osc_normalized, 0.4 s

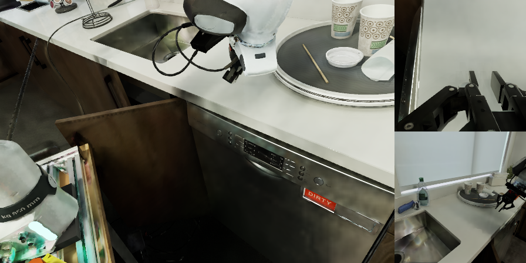R 574 70 818, 8 58 -81, 87 36 34, 23. Camera 274 -494 1207, 20 72 -67, 90 -41 -17

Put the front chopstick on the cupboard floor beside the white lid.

[0.238, -0.238, 0.019, 0.089, 0.115, -0.282, 0.49]
